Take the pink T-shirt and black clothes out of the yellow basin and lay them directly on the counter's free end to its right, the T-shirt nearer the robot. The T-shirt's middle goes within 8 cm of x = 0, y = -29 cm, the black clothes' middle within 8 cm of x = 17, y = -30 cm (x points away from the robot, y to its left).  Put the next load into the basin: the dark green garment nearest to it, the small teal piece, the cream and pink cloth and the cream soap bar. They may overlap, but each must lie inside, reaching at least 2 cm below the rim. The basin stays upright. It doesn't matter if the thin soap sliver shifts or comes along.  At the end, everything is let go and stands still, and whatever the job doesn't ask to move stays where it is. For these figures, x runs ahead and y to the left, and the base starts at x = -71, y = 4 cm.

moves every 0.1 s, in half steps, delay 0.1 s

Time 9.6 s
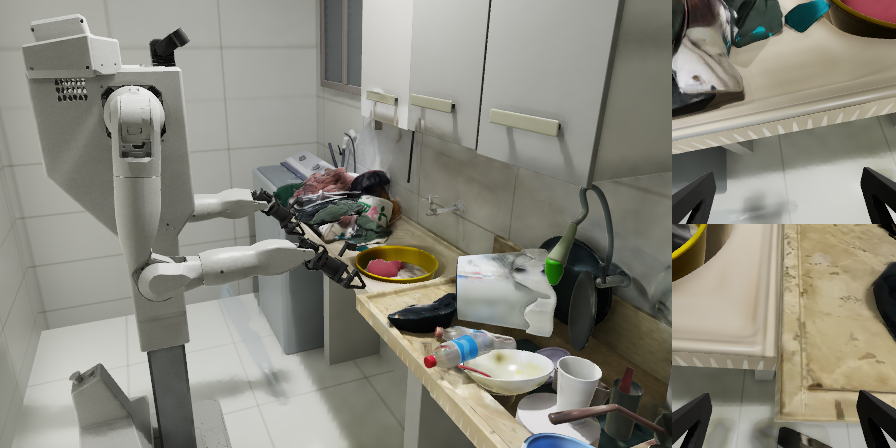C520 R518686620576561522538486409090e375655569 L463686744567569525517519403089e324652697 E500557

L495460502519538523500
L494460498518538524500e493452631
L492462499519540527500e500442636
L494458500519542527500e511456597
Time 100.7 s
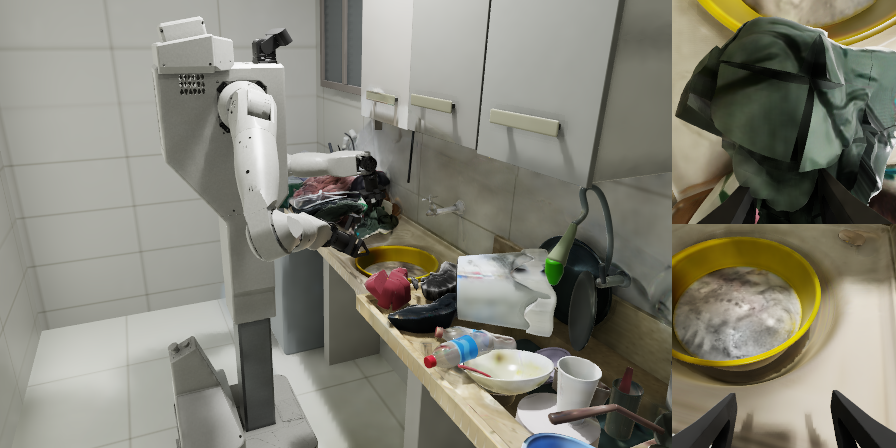C520 R523675661570554547558496419058e455613536 L542674764517598508406519471037e428632779 E500557

L547500381497508497490e554502461
L548498379498508495490e559500461
L550492391500508494490
L552494396500506494490
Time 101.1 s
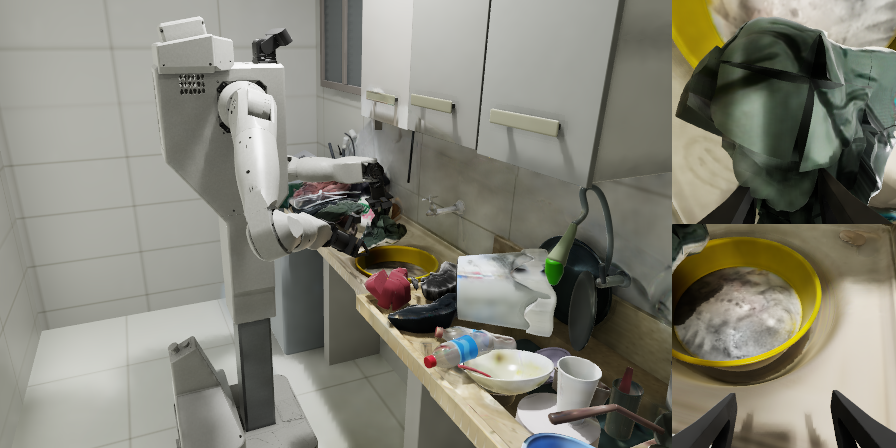C520 R523675661570554547558496419058e455613536 L550675741519598505405520477037e437633771 E500557

L550500391500506496490
L546524391499508497490
L543546397499510497490
L536574422499510497490
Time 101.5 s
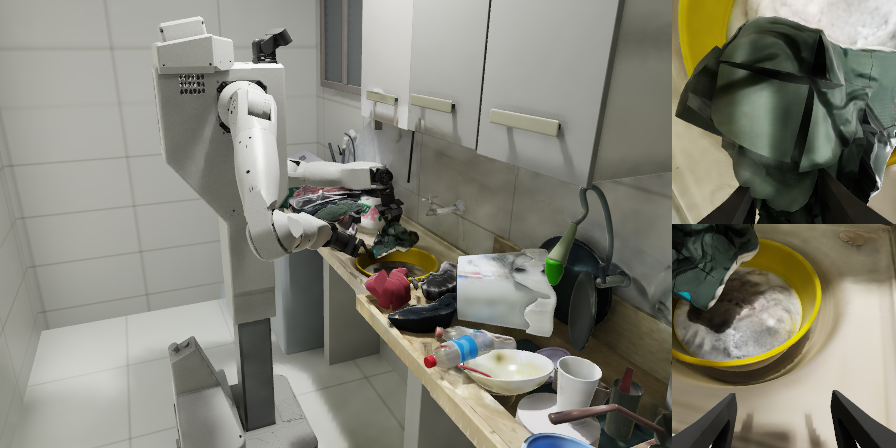C520 R523675661570554547558496419058e455613536 L559680722523597504405523481036e445635759 E500557

L528592442498510499490
L517598462499506502490
L512596470499506504490
L510584480
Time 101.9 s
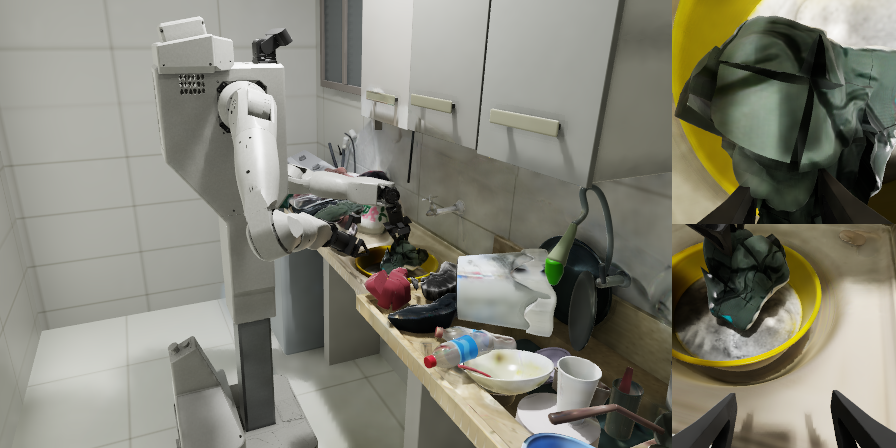C520 R523675661570554547558496419058e455613536 L565697716524597504404525486036e449637748 E500557

L510570480
L513564484
L518560488
L518556492
